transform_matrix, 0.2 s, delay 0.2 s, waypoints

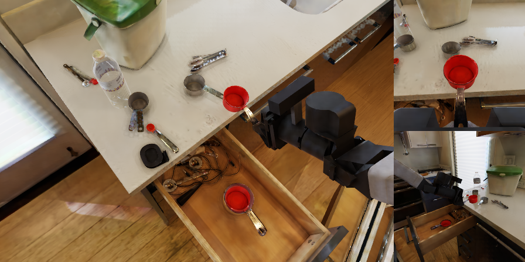R 487 -67 76, 86 -4 -51, -5 -100 0, 18. Camera 370 238 615, 34 -30 -89, -64 -77 1
matrix: 0.509 -0.046 0.859 0.487 -0.024 -0.999 -0.039 -0.067 0.860 0.000 -0.510 0.076; gripper: 0.018

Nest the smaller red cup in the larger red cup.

matrix: 0.487 -0.072 0.870 0.443 -0.040 -0.997 -0.060 -0.039 0.872 -0.006 -0.489 0.076; gripper: 0.000
